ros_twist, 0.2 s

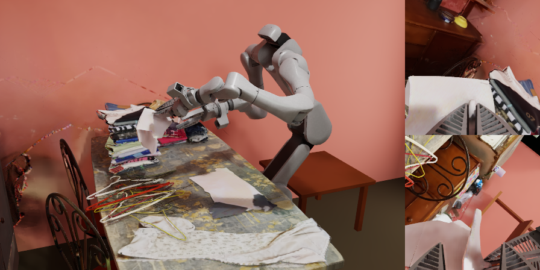R 505 118 350, 96 25 -15, -6 67 74, 68. L 610 120 405, 53 -73 -42, -46 -67 58, 8. Camera 977 1687 888, -32 -88 -34, -94 34 0

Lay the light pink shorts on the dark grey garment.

right_twist: {linear: {x: 0.036, y: 0.010, z: -0.013}, angular: {x: -0.04, y: -0.05, z: 0.04}}
right_gripper: {position: 0.067}
left_twist: {linear: {x: 0.001, y: 0.000, z: 0.002}, angular: {x: 0.00, y: 0.00, z: 0.00}}
left_gripper: {position: 0.000}
